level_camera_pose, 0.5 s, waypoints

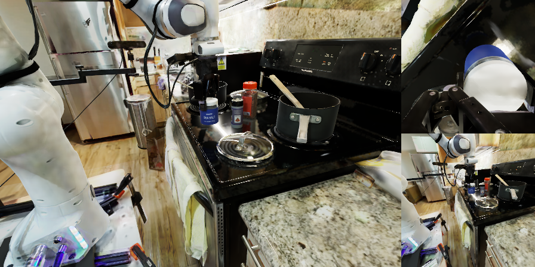R 13 213 660, 0 100 0, 49 0 87, 67. Camera 307, -3 44 90, 100 6 0
R503553415500600500549500587067

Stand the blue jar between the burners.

R515560443500600499549501587026
